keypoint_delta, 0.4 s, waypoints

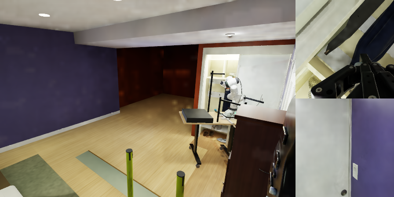R 1670 595 3041, 76 35 54, -61 66 43, 0. Camera 1067, 0 26 96, 100 0 0

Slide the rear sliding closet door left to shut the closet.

R518515452500463512513464502
